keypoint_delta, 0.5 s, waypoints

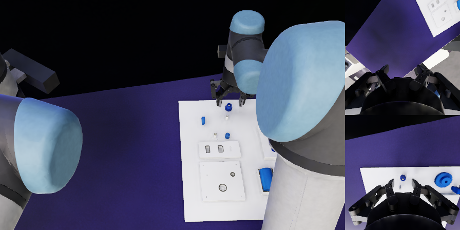R 175 755 605, 1 100 -1, 100 0 3, 55. L -250 486 281, -2 100 1, 85 2 -53, 85. Camera 803, 0 81 59, 100 0 0

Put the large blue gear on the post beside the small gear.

R500494501495501502504501502 L500500500
